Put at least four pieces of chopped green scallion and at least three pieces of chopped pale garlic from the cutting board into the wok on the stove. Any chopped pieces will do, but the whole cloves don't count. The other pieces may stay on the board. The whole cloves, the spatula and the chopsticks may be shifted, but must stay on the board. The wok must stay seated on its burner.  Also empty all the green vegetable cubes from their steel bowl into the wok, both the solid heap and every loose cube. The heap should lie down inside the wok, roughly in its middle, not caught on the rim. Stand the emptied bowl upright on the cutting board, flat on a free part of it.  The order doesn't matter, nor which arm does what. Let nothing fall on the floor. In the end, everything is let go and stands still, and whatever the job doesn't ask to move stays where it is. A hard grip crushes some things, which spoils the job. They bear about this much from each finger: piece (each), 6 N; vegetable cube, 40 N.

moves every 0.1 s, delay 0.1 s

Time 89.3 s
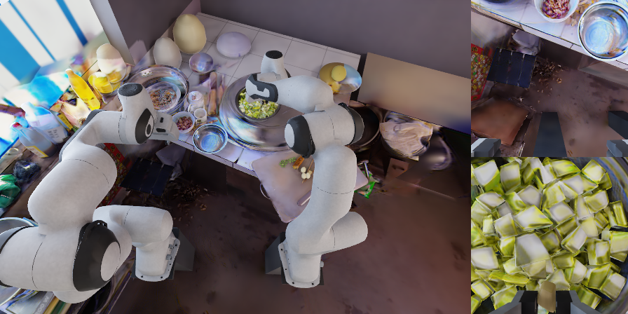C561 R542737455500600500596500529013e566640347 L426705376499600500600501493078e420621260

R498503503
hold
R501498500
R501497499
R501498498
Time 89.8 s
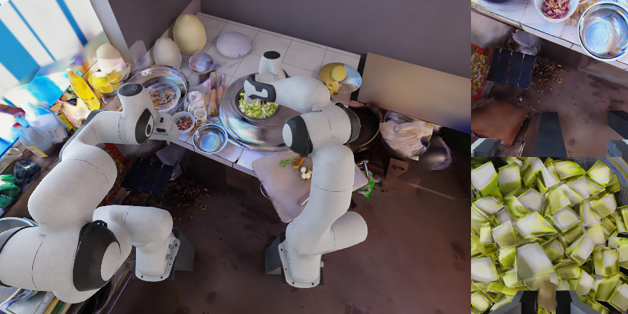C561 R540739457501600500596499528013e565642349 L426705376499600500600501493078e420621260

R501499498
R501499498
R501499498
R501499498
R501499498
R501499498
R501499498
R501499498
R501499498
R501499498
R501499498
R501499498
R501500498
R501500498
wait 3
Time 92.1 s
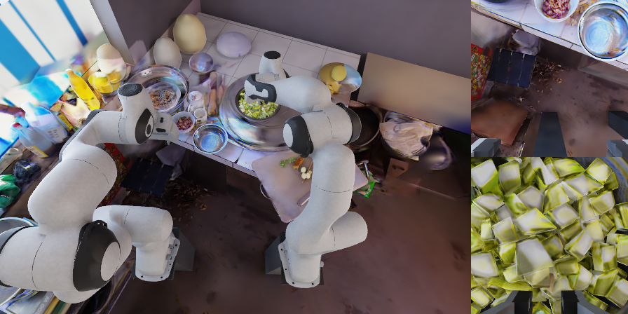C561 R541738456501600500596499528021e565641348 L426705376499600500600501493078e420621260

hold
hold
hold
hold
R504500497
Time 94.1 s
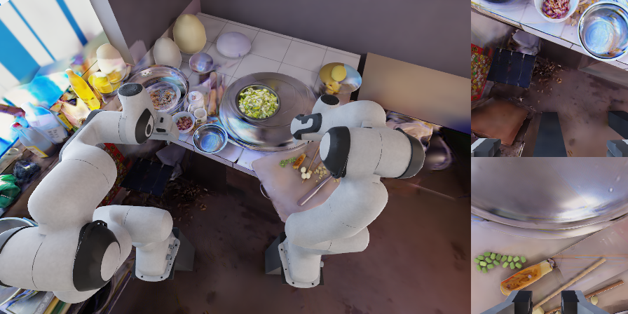C561 R597748402503600499590498543021e581619317 L426705376499600500600501493078e420621260

R562524438501495502500
R562524439502495502500
R562524441502495502500
R561524443502495501500
R555524451501495501500
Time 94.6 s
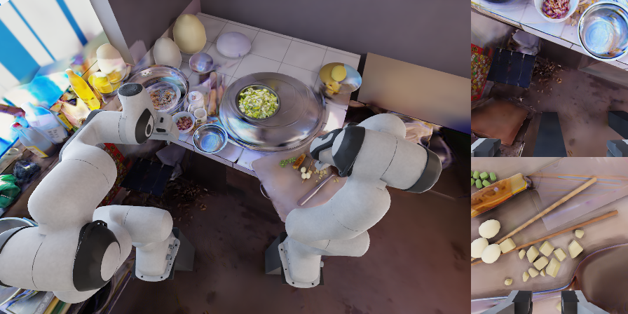C561 R621758377502600500588499548021e587618313 L426705376499600500600501493078e420621260

R549524459501496501500
R536527474500497501500
R526529486
R516527497
R509525504
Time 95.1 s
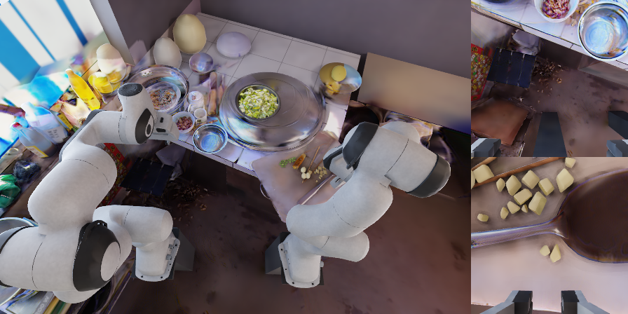C561 R635765362501600501586499550021e594620314 L426705376499600500600501493078e420621260

R506520508
R507515509
R508511510
R509508509
R509507509
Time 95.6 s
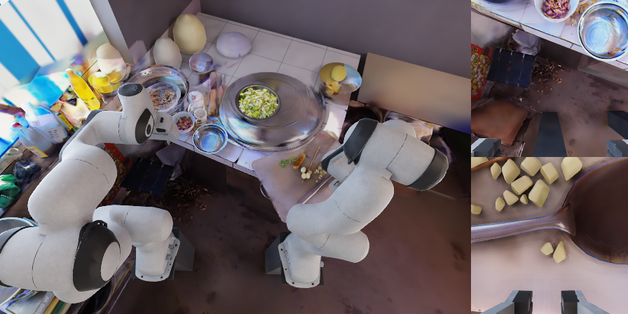C561 R635769361501600500586499551021e596622319 L426705376499600500600501493078e420621260

R509506509
R509506509
R507506508
R505505505
R502504502
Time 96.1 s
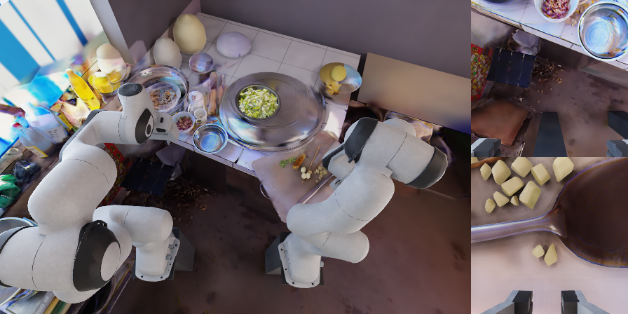C561 R637770363501600501586499551021e597623320 L426705376499600500600501493078e420621260

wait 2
R499498499
R499497499
R499497499
R499497499
R499497499
R499497499
R499497499
R499497499
R499497499
R499498499
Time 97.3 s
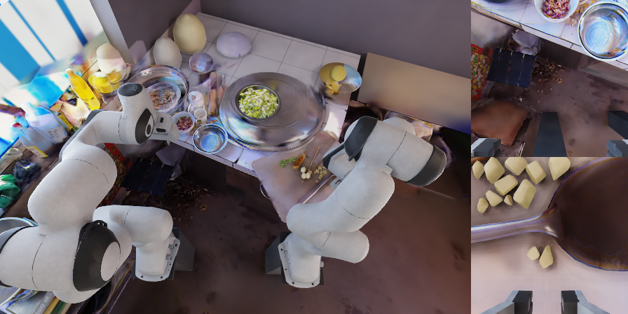C561 R638771363501600501586499551021e598624322 L426705376499600500600501493078e420621260

R498499498
R498500498
R498500498
hold
hold
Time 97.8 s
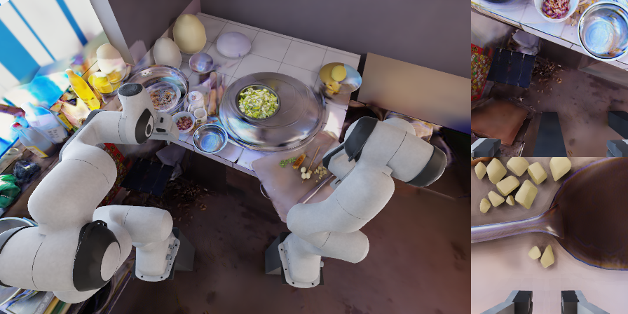C561 R637771363501600501586499551021e598624322 L426705376499600500600501493078e420621260

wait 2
R499504501
R499508502
R498514503
R498521503
R499525503
R502527503
R505524504
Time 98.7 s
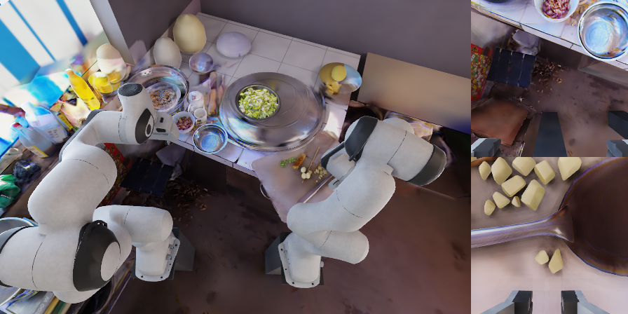C561 R635774363499600500586501551021e599625323 L426705376499600500600501493078e420621260

R506520505
R507517506
R507514507
R506512507
R505511508
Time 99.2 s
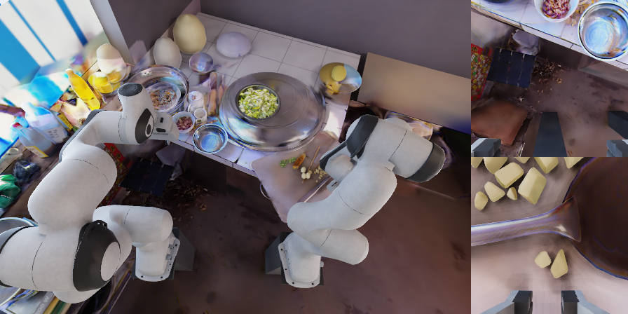C561 R635777362499600500586501551021e601627326 L426705376499600500600501493078e420621260

R504510509
R503510510
R502510511
R501510512
R501510512
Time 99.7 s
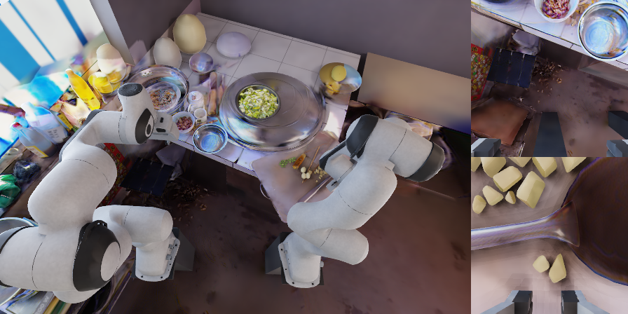C561 R635777363499600500586501551021e601627326 L426705376499600500600501493078e420621260

R501510512
R501510510
R501510509
R501510509
R501510508
R501510508
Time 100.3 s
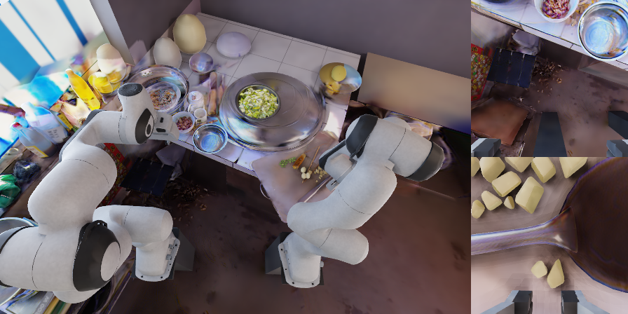C561 R635777364499600500585501552021e601628327 L426705376499600500600501493078e420621260

R501509507
R501508505
R501505503
R501505502
R501505501
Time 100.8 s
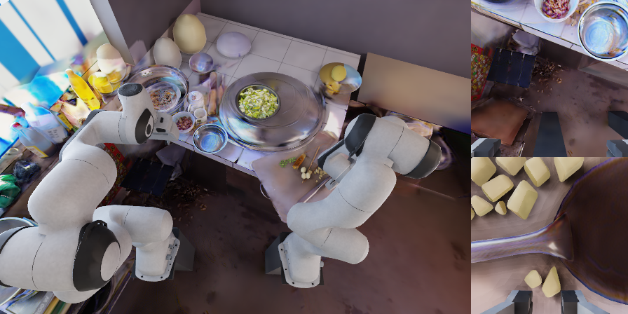C561 R635779366500600501586500552021e602629329 L426705376499600500600501493078e420621260

R501502501
hold
hold
hold
R500500501
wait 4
R500500501500499499492
R500500501500499499492
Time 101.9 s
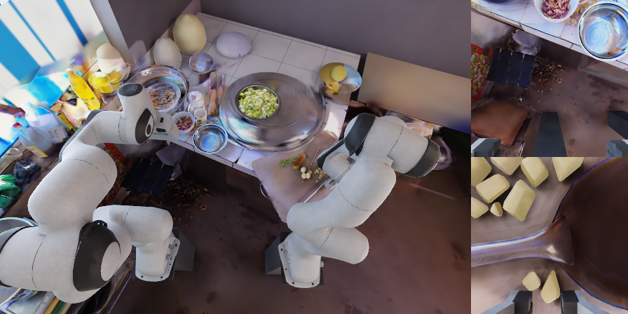C561 R635780367500600501586499551019e602630330 L426705376499600500600501493078e420621260

hold
hold
hold
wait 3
R500494499
R500488499
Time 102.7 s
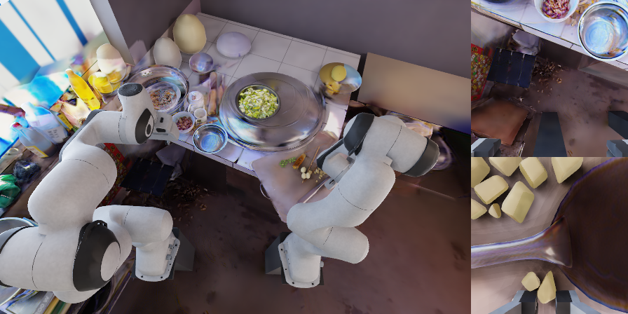C561 R635780367501600501586499551013e601630330 L426705376499600500600501493078e420621260

R495473504
R490458509
R473449524
R458445536
R443446546
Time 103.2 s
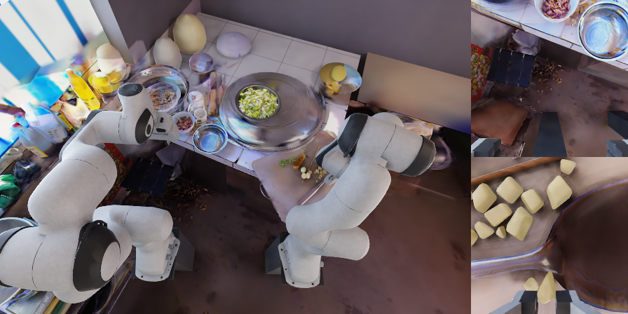C561 R632773372503600501586497552013e595627328 L426705376499600500600501493078e420621260

R436448551
R436451553
R439452553
R441454554
R442454555
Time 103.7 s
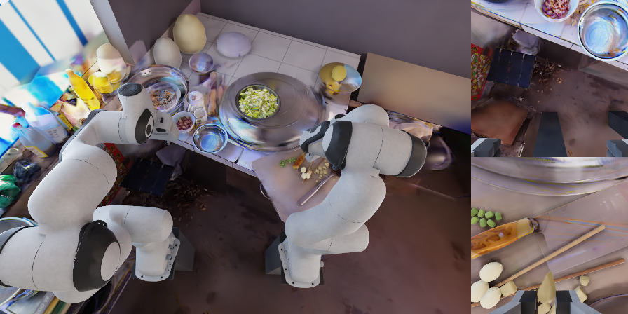C561 R607758395502600503585497552013e583621321 L426705376499600500600501493078e420621260

R443456556
R443457557
R444462559
R444468561497501499500
R445477564497501499500
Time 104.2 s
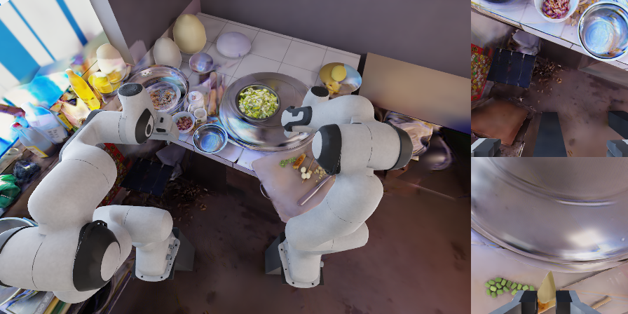C561 R581743418500600504585498552013e577622323 L426705376499600500600501493078e420621260

R445483567496501499500
R446489568496501499500
R446493570496500498500
R453497565497500498500
R460499559497500498500
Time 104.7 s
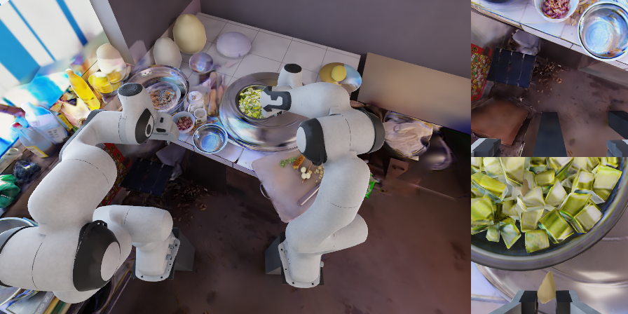C561 R556738442499600503586499552013e570630336 L426705376499600500600501493078e420621260

R473499548497501498500
R483498539497501498500
R493495529498501497500
R499492521498501497500
R504489514498501498500
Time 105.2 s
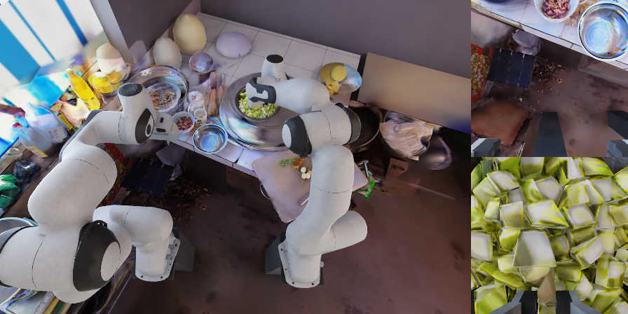C561 R542741456499600502586500552013e564641348 L426705376499600500600501493078e420621260

R507487509
R509487506
R510487503
R511487502
R511487501
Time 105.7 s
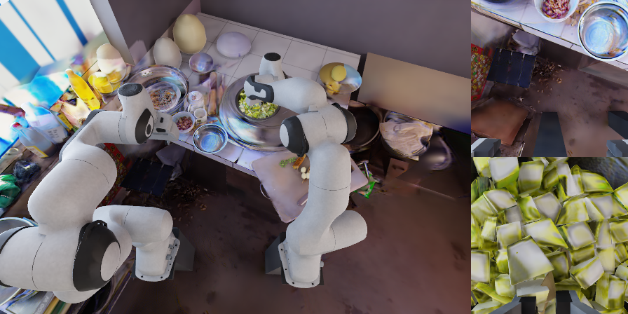C561 R541742459499600502586499552013e564644350 L426705376499600500600501493078e420621260

R511487500
R510488501
R509491500
R505494498
R502497497
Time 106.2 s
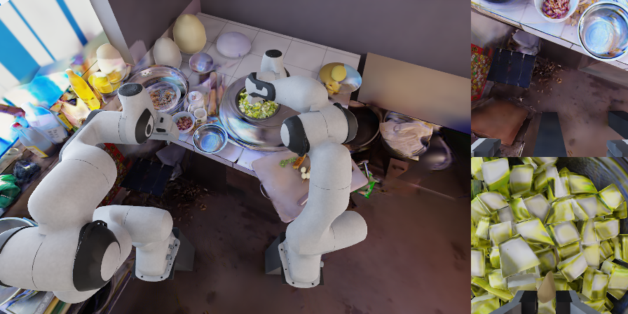C561 R543739460501600501586499551013e564644350 L426705376499600500600501493078e420621260

R499498496
R498498496
R499499497
R500499497
R501500497
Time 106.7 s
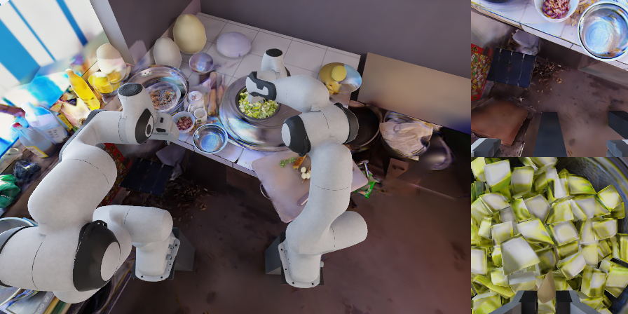C561 R543738460500600501586499551013e565644350 L426705376499600500600501493078e420621260

R501501497
R501501498
hold
hold
hold
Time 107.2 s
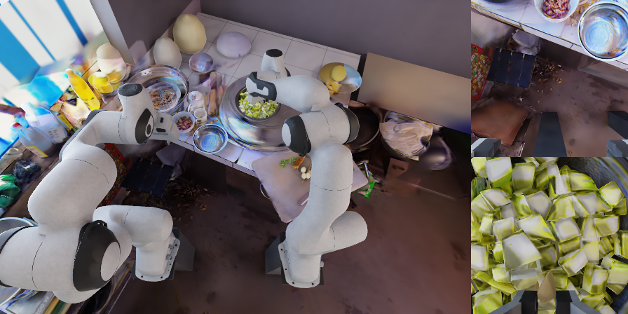C561 R543738459501600500586500551013e565643350 L426705376499600500600501493078e420621260

hold
hold
R501500501501500500527
R501500501501500500527
R501500501501500500515
hold
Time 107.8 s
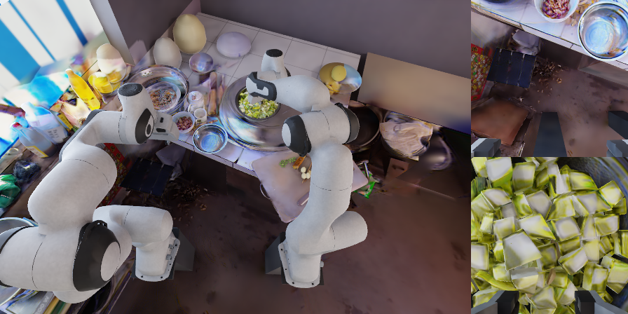C561 R543738459501600500586500551042e565643350 L426705376499600500600501493078e420621260

hold
hold
hold
hold
hold
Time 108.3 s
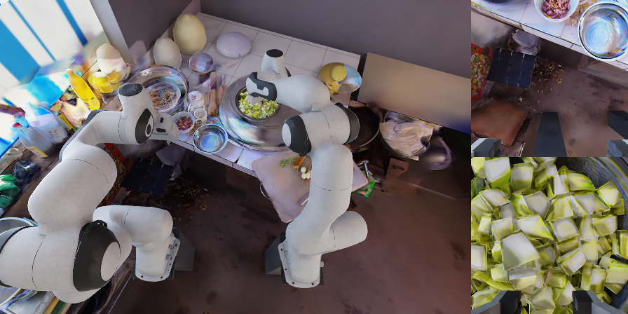C561 R543738459501600501586499551038e565643350 L426705376499600500600501493078e420621260

hold
R502498495 L505501502501502501475
R504496491500501500500 L510501505502505501475
R512489477500504500500 L526503512504512503490
R519483465500507500500 L540505518505519505510
R528475446499510500500 L558509527508527507500
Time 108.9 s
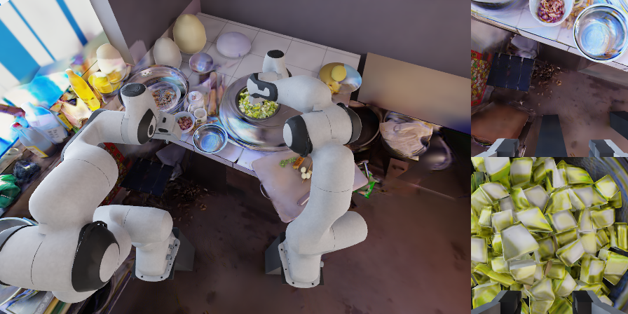C561 R545737457501600501587499550038e566640347 L430704377498600503599502487052e420621261

R534469431499512500500 L571511534509534509500
R539465419500514501500 L579512540510538510500
R541464413500515501500 L583512544510540511500
R542465409501515501500 L585513547510541511500
R541467408501516502500 L586514548510541511500
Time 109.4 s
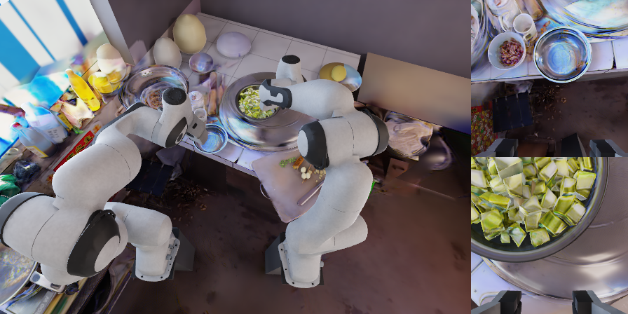C561 R559727435502600500593498536038e571625328 L457707388492598521584518448053e421617273

R541469408501516502500 L587515549509541511500
R541470409501516501500 L588515550509541511500
R541472410502515501500 L590515550509541511500
R541472410502515500500 L591515551510541510500
R540474411501515500500 L591516551510541510500
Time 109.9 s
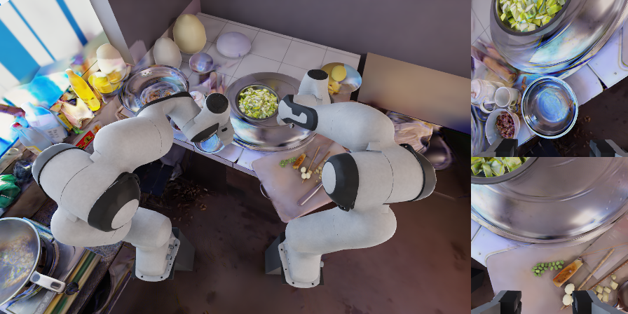C561 R575717404501600500599499516038e577615296 L488710402494591540543539419053e429615296

R540474412500515501500 L591517552510541510500
R535477422500514501500 L585527554509537509500
R531479431500512501500 L579536556508533508500
R523483446501510500500 L561545554505524506500
R517486458500507500500 L546551551503517504500
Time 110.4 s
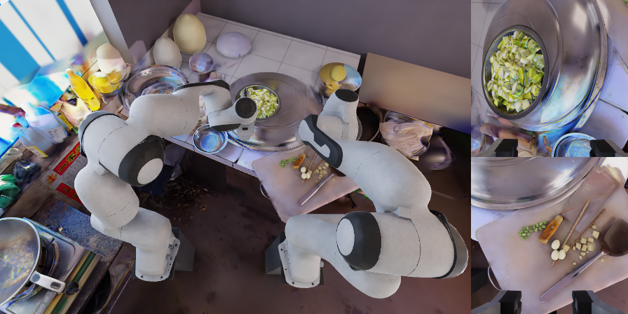C561 R589710376501600500600499499038e579617265 L518716416505585553497553415053e438621321

R511489471500505500500 L530547544502510502500
R508491479499504500500 L519539536501506501500
R506492486499503500500 L513527527501503500500
R506493491 L510517521
R505493494 L508509516
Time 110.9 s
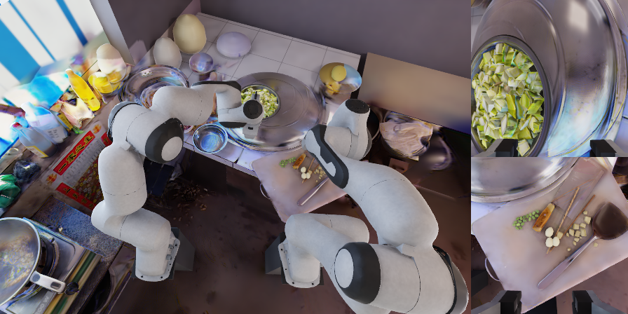C561 R592709367501600502600499494038e578622252 L526731427509585552486553416053e445631338

R504494496 L506506512
R504494497 L504504510
R503494498 L503503508
R503493498 L503503508
R503493499 L503503507
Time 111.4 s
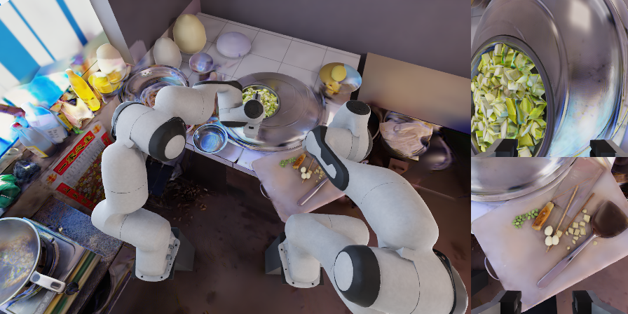C561 R593709365501600501600499493038e578623251 L527732429509585553485553417053e446633340

R503493501 L503503507
R502495502 L502503506
R501497502 L502502504
L501501503
hold
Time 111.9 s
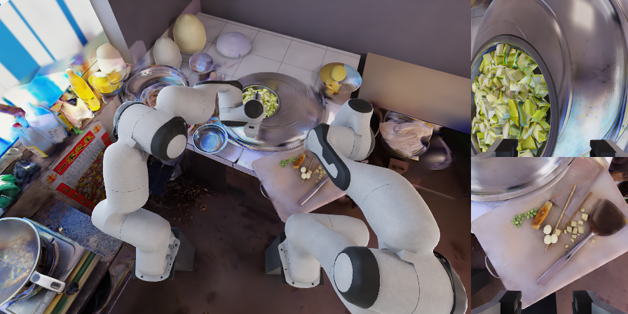C561 R594707365501600501600499492038e578623250 L528733431509584553485554417053e446634341

hold
R500502501
R500502501
R500502501
hold
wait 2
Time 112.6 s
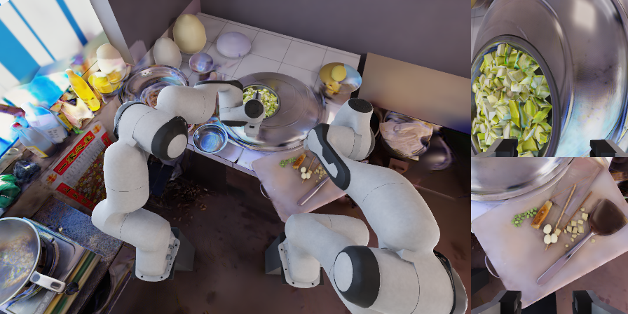C561 R594707365501600500600499492038e578623250 L528733431510584554485554417053e447634342

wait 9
L500503502
L501507505
L502514511
L504520515
L507525518
L509527519
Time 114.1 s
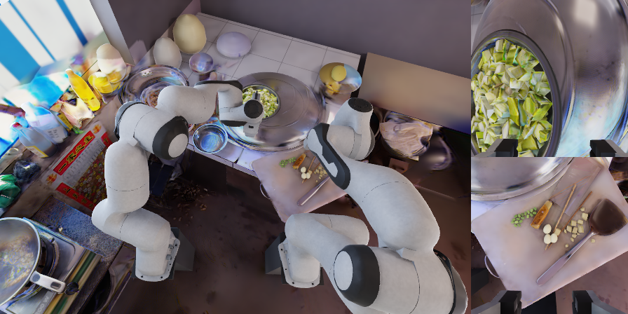C561 R594707365501600500600499492038e578623251 L527735433509584554485555418053e447635343

L509529516
L509529513
L508529509
L507528506
L507527505
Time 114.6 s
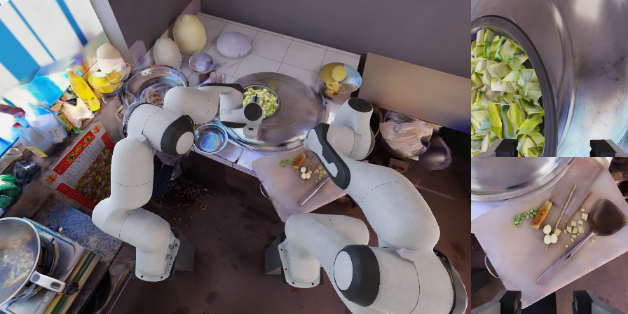C561 R594707365501600500600499492038e578623251 L527744436509584553485554417053e450641347

L506526504
L506522505
L506518507
L505515507
L505514506
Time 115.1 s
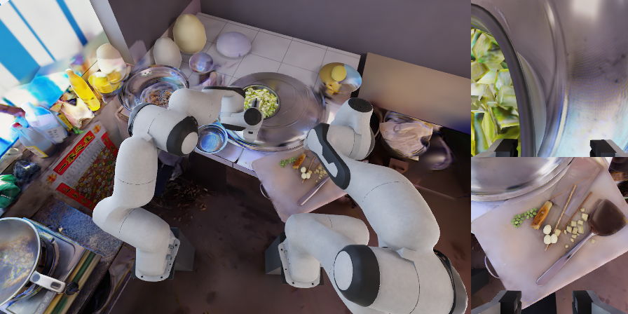C561 R594707365501600500600499492038e578623251 L528750436509584554485555418053e452644349

L505512505
L505511504
L504509504
L504509503
L504508503
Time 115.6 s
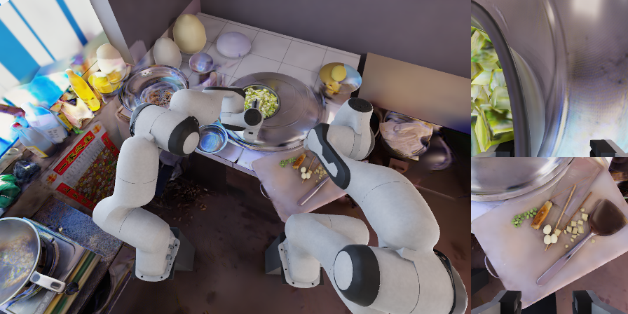C561 R594707365501600500600499492038e578623251 L528752436509584554485555417053e452645350

L503505502
L502503502
hold
L500498501
L500497500
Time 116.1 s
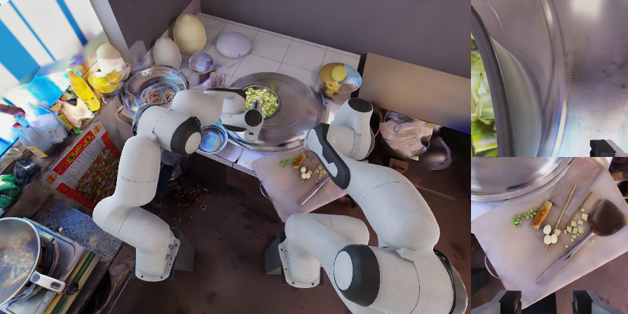C561 R594707365501600500600499492038e578623251 L529754437509584553485554417053e453647352

L499496500
L499497500
L499497500
L499498499
L499498499
L499498499
L499498499
L499498499
L498498499
L498498499
L498499499
L498499499
L498500498
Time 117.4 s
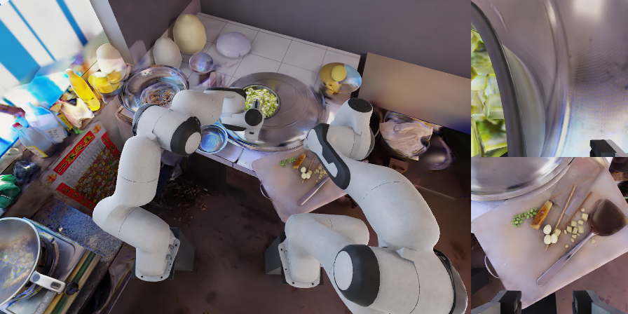C561 R594707365501600500600499493038e578623251 L529753437510584554486555418053e453647351

L499500498
L499501498
L499499500
L500498503
L500496506500500500484
L501495509500500500484
L501495511500500500483
L501498511499501501492
L502499511499501501471
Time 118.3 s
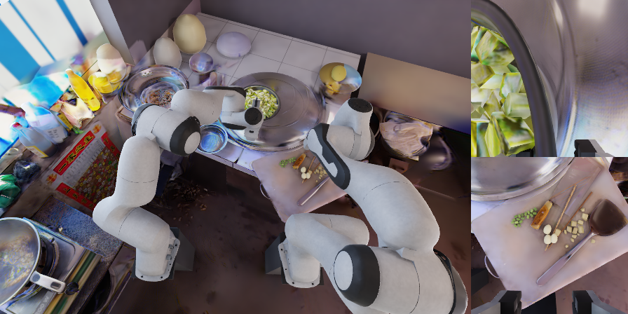C561 R594707365501600500600499493038e578623251 L529751439510583555486556418022e453646351

L503500510498500501486
L503501508498500500491
L503501508498499500492
L504501508499499500492
L504501508
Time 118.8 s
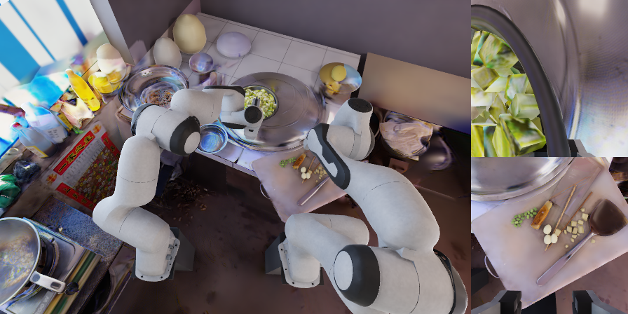C561 R594707365501600500600499493038e578623251 L529751440510583554485555418008e453646351

L503501508
L503501508
L503501507
L502501505
L502501503
